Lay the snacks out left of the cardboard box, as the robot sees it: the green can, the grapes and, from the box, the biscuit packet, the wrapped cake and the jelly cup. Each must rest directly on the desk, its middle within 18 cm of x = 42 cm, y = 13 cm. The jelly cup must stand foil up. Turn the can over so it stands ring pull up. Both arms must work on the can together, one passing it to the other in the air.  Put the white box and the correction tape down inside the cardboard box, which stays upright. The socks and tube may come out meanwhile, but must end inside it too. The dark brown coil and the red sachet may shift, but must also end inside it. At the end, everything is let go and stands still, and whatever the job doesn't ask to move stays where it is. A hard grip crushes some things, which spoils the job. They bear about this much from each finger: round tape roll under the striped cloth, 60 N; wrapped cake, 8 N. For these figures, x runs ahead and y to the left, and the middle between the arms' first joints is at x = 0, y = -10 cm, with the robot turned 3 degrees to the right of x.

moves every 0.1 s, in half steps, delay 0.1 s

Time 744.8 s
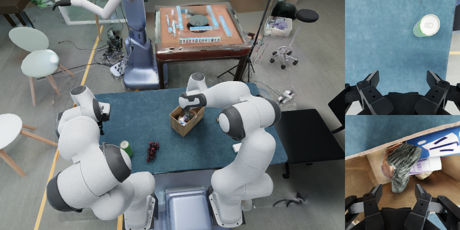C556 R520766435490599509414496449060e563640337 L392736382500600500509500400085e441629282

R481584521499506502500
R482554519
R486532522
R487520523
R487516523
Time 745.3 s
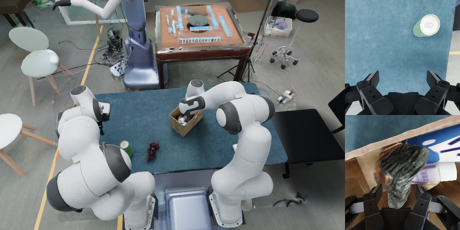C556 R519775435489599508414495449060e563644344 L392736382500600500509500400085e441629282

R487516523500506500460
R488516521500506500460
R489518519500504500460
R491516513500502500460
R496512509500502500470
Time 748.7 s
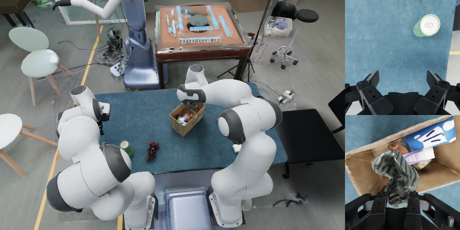C556 R520742437493599509412498453027e562636329 L392736382500600500509500400085e441629282

R549348444494494501490
R583414411491494499490
R609464387489494495490
R617524374489496495490
R613566369491496496490
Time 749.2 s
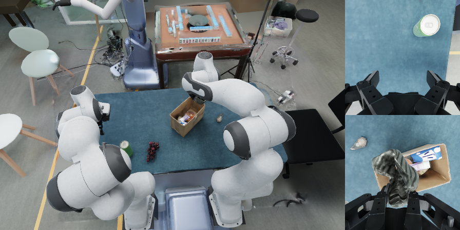C556 R535729427498600504412500453027e563631315 L392736382500600500509500400085e441629282

R588606386494496498490
R568630406497496501490
R543648432
R531656453
R517652478
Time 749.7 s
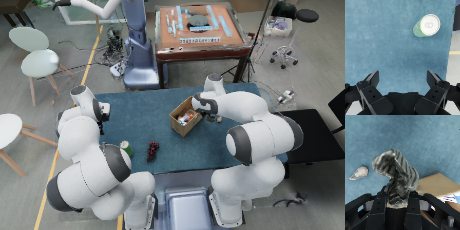C556 R549756409500600500412500453027e565631313 L392736382500600500509500400085e441629282

R512650496500494500490
R506622509
R503598517
R501572520
R502554523
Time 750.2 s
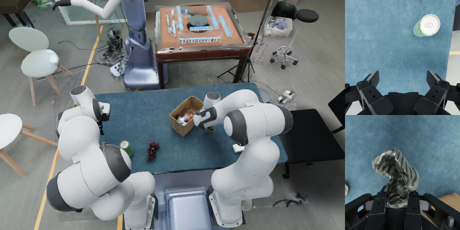C556 R550783406500600498413499451027e566635329 L392736382500600500509500400085e441629282

R502540526
R500534529
R497518529
R497504529
R497502527
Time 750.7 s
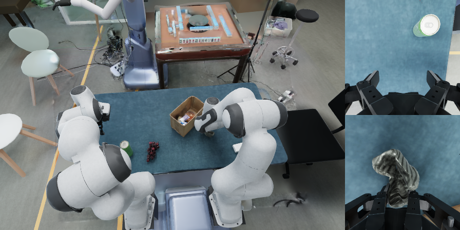C556 R550790406500600499413500451027e567639336 L392736382500600500509500400085e441629282

R497502527
R497502527502500501533
R497502527502500501533
R498502525502500501533
R498500525502500501524
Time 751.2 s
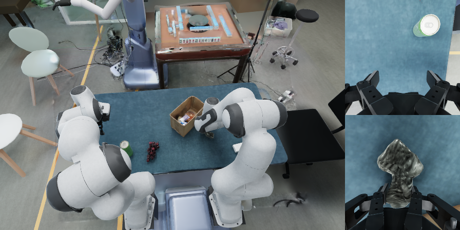C556 R550791406500600499413499451048e567639337 L392736382500600500509500400085e441629282

R499494523502500501512
R499490519
R502490508
R503492499
R503494495
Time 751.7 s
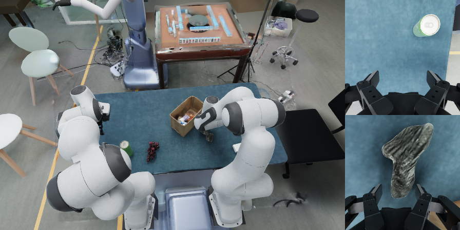C556 R550791410499600500413500451060e567640339 L392736382500600500509500400085e441629282

R503494492
R504494493
R503494495
R502494497
R502494497
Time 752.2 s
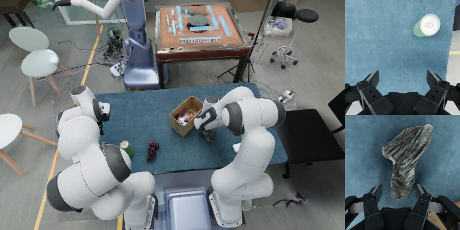C556 R550791409500600499413499451060e567640339 L392736382500600500509500400085e441629282

R502492497
R502492497
R502494497
R501494498
R499496497
R499498494
R499500494
R497502493
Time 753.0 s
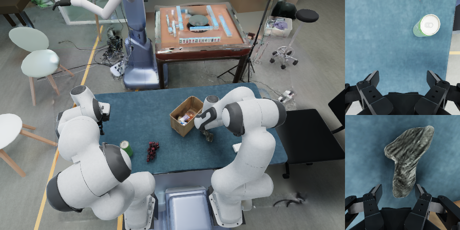C556 R550790409500600500413500451060e567640338 L392736382500600500509500400085e441629282

R499502494
hold
hold
hold
hold
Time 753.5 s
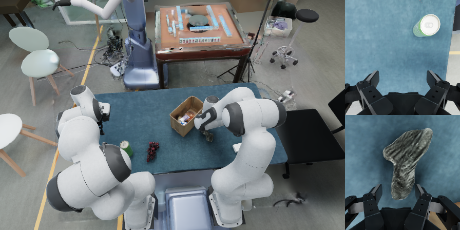C556 R550790409500600499413500451060e567639336 L392736382500600500509500400085e441629282

hold
R499474502
R497446501
R499392502
R501346498
R498312499
R494296498
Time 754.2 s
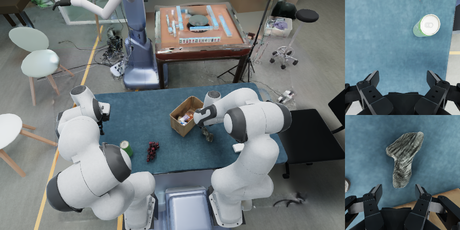C556 R550773409499600499413498451060e566634325 L392736382500600500509500400085e441629282

R457324510499490502500
R421358525496482507500
R372416545489470512500
R335464564484464516500
R328498571481462518525
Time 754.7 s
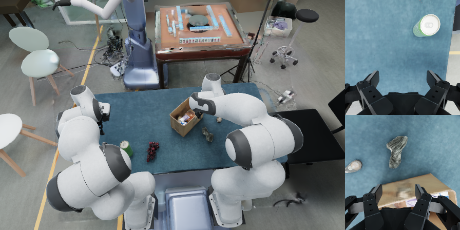C556 R536745411496600498420496441060e563630310 L392736382500600500509500400085e441629282

R334520577481464518525
R369530571482472517523
R402530565484480513511
R442524548487490508500
R467518536489496505500
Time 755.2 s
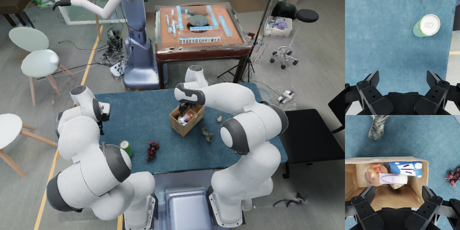C556 R514746419489599490432485428085e561633322 L392736382500600500509500400085e441629282

R482512524493498503500
R488508518
R489508517
R489508517
R490510515
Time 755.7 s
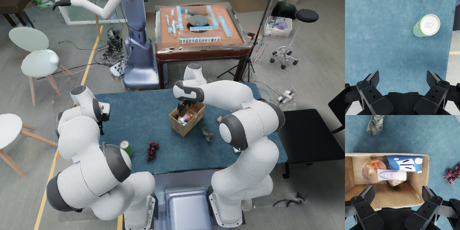C556 R513746420488599488433484427085e561635327 L392736382500600500509500400085e441629282

R491510513
R496510509
R499506504
hold
R504496498
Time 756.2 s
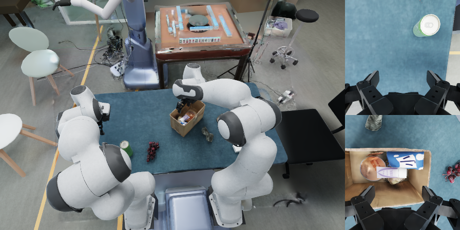C556 R511748422487598486433482428085e561636330 L392736382500600500509500400085e441629282

R502492497
R502494497
R503494495
R503496495
R505496496
R505496496
R505496496
R505520496
R503546495
R503586495
R501620498
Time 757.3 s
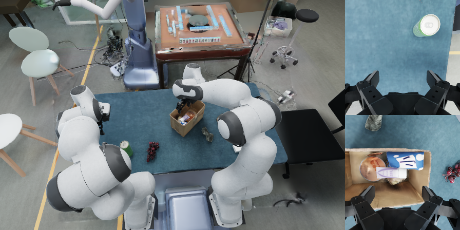C556 R512750421488598487433482428085e560637331 L392736382500600500509500400085e441629282

R497638501
R495644504
R494620506
R493594507
R494558508
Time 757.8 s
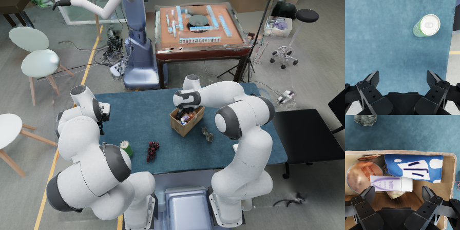C556 R511770420487598486433481428085e560641338 L392736382500600500509500400085e441629282

R496534509
R498518511
R499514512
R508516520506500494500
R517518525510500492500
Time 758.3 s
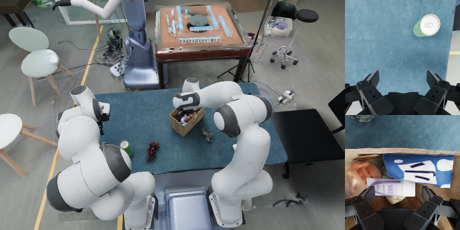C556 R511773420488598486433481428085e559642341 L392736382500600500509500400085e441629282

R523518530511500491500
R525520531511500491500
R525522531511490491500
R528524530511482491500
R524524528510466492500
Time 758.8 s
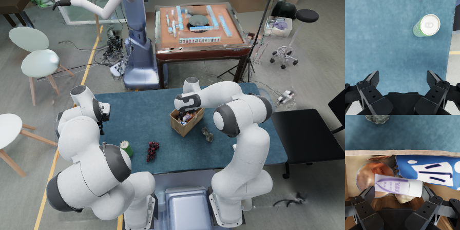C556 R516773425494600493435491425085e559643341 L392736382500600500509500400085e441629282

R522526529512452493500
R518526527511442495500
R517526525509440497500
R518524524507438497500
R519524525506440499500
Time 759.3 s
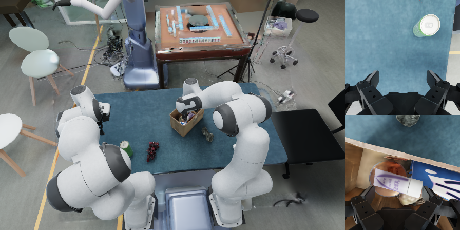C556 R520775428500600498461498408085e560643342 L392736382500600500509500400085e441629282

R523522530504452501500
R526520534503464502500
R519520529503478502500
R509520525501486503500
R501498517501490503500
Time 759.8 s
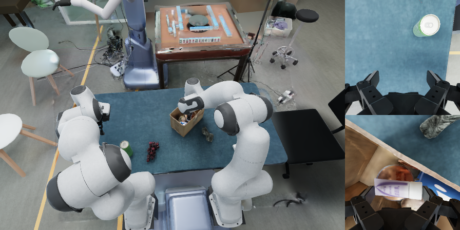C556 R524775430501600499480500402085e561643343 L392736382500600500509500400085e441629282

R497478512501492503500
R496468509501488503500
R499462504499482502500
R501466498498460503500
R502474497497438505500
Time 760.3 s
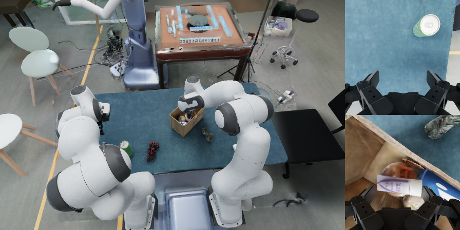C556 R523771432501600500488501401085e561643342 L392736382500600500509500400085e441629282

R503480495496420507500
R503486495494410506500
R502488494493406507500
R502492494493402507500
R501492496493400507500
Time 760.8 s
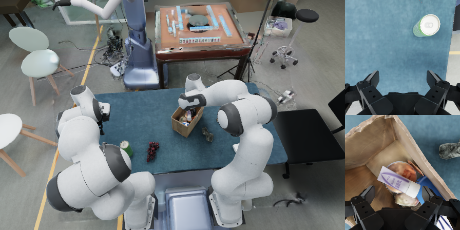C556 R524768432499600499540499408085e564642341 L392736382500600500509500400085e441629282

R499494494493400507500
R499496494493400507500
R498496496493398507500
R498498499496398507500
R499500502496398507500
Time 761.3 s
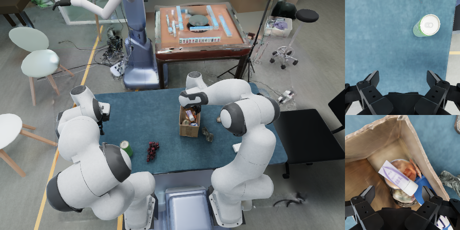C556 R523766430499600495586499449085e566641341 L392736382500600500509500400085e441629282

R501500503496402507500
R502502504496406507500
R503504507494422506479
R502508508497438505479
R499510512497460505482
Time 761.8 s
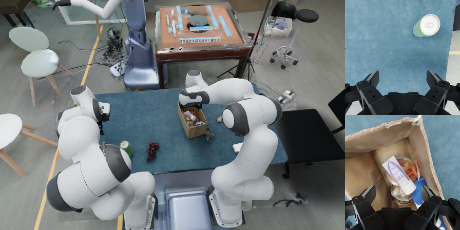C556 R524764429500600493600500499068e567641340 L392736382500600500509500400085e441629282

R498512511498476503500
R495512511498488503500
R500500500500500500500
hold
hold
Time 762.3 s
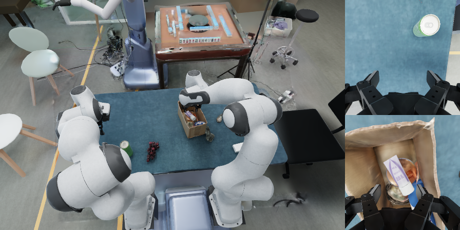C556 R524764429501600493600500506064e568641340 L392736382500600500509500400085e441629282

hold
R500472500500500500478
R502446501500498500478
R498408496500496500480
R492378490503494499494
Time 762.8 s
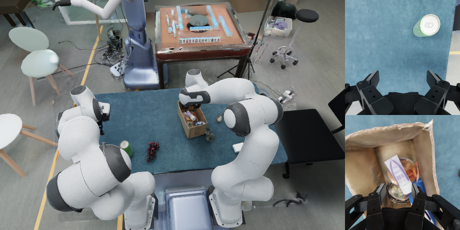C556 R524760430501600493600499506042e567640338 L392736382500600500509500400085e441629282

R461390462506478502500
R432416433509464504500
R422474419508458506500
R426526412508458506500
R457570435507470504500
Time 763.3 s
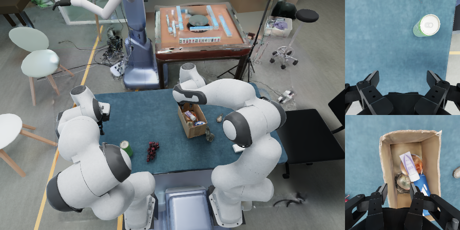C556 R513746422502600499597498523042e564635328 L392736382500600500509500400085e441629282

R480596458502482504500
R499590480501490503500
R504580498501494503500
R498558506
R493538507
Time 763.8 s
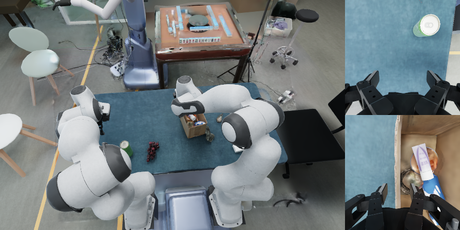C556 R512759416502600500595499530042e563635328 L392736382500600500509500400085e441629282

R490524508
R489514505
R491510506
R491510506
R494510506501500503460
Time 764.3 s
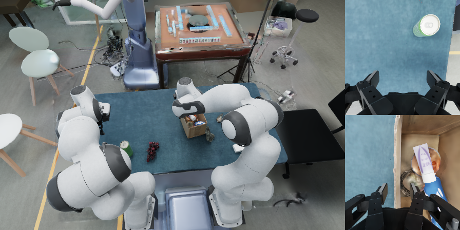C556 R511761417501600500595499530042e563636331 L392736382500600500509500400085e441629282

R495510504499500502460
R498508503499500502461
R498504503500500500475
R498500503500500500490
R493500500499498502495
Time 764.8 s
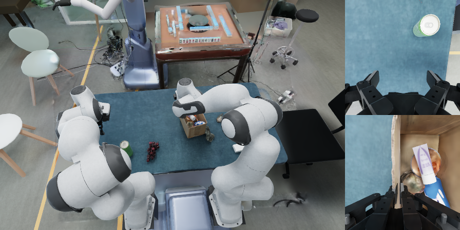C556 R511762417501600500596499530005e563637331 L392736382500600500509500400085e441629282

R493498500499498502495
R493498500499498502495
R493498500
R493498500
R494500501
R494500501
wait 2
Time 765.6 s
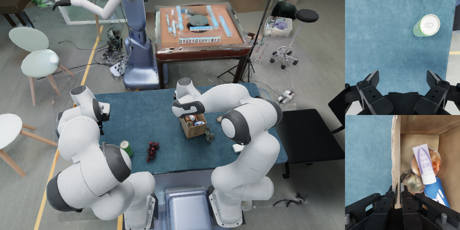C556 R510762417500600500595500530005e563637332 L392736382500600500509500400085e441629282

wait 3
R501496506500510500495
R499492512500518500495
R497494519500532500495
R498494525500542500495
R498494528499548497495
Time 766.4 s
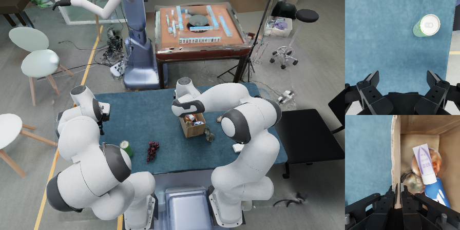C556 R509762419499600500598501522005e563638334 L392736382500600500509500400085e441629282

R503494528499550497495
R504494527501552496495
R507494526501552496495
R507496526499552494495
R507496526499552494495
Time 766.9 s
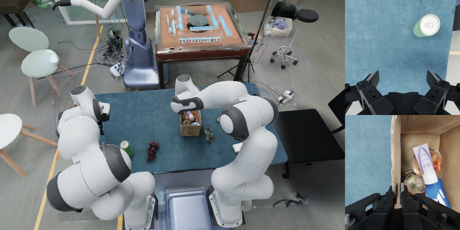C556 R507762424498600500600502494005e563640337 L392736382500600500509500400085e441629282

R507496526499552494495
R507496526501552496495
R507494526502552494495
R506494528502552494495
R503494528501552496495
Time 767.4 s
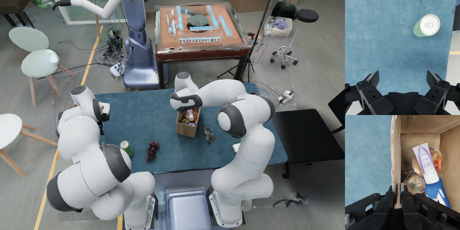C556 R507762429498600499594501466005e562642341 L392736382500600500509500400085e441629282

R500494529501552496495
R503494528501552496495
R503494528501554496495
R505498525501548496495
R506500523501544496495
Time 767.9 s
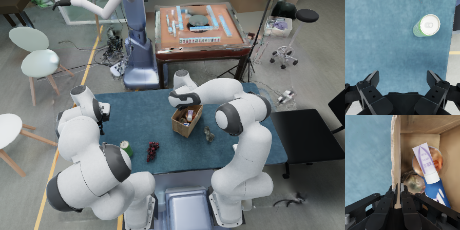C556 R505762434498600500581501442005e561644344 L392736382500600500509500400085e441629282

R509500516501532496495
R512500511501522496495
R514500504501516496495
R515500503501512496495
R515500503501512496495
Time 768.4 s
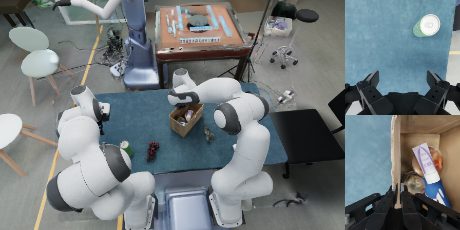C556 R504762436498600500576501435005e560645345 L392736382500600500509500400085e441629282

R515500503501512496495
R513500502501510496495
R513500502501506496495
R512500501
R512500501
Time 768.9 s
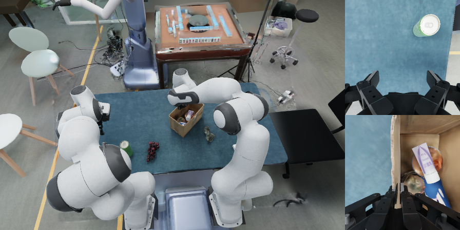C556 R504762436499600500573501432005e559645345 L392736382500600500509500400085e441629282

R512500501
R510500499
R510500499
R508500498
R508500498
